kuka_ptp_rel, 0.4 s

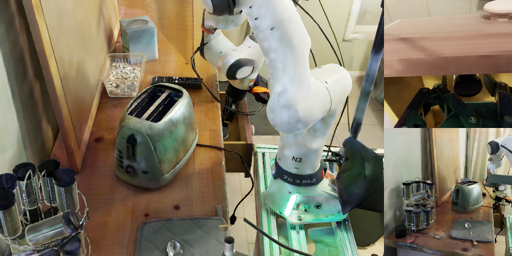R joints -40 40 -26 -128 81 152 -138, 193 -471 -159, 28 -3 -96, -2 100 -4, 64. Camera 213 959 874, 6 -80 -60, -100 -7 0

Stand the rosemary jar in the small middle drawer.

PTP_REL {A1 2.01, A2 -5.36, A3 -3.01, A4 -3.26, A5 -5.58, A6 -0.71, A7 4.12}
